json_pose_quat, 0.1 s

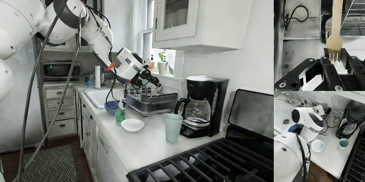R 883 -90 232, 68 -43 -59, 55 84 1, 27. Camera -69 -463 408, 85 48 -22, 50 -87 4
{"arm": {"position": [0.883, -0.090, 0.232], "rotation": [0.433, 0.257, 0.855, -0.124], "gripper": 0.027}}

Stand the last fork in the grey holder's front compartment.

{"arm": {"position": [0.874, -0.089, 0.215], "rotation": [0.430, 0.261, 0.856, -0.123], "gripper": 0.000}}
